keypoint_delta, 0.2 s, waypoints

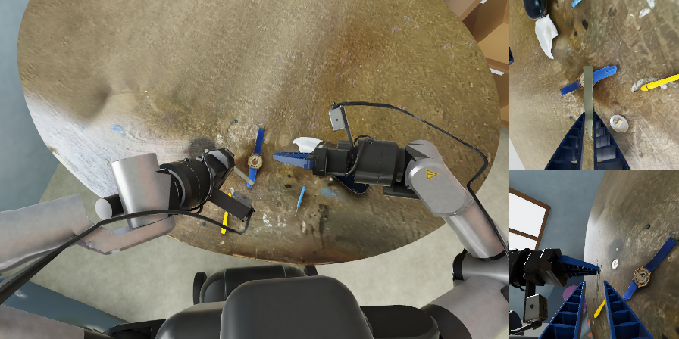R 56 628 160, -95 28 16, 32 85 41, 23. L -57 676 148, 41 84 35, -52 53 -67, 10. Camera 759, 0 98 21, 100 0 0

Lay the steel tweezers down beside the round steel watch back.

R473506498502514490501507485 L500500500503497505496504495
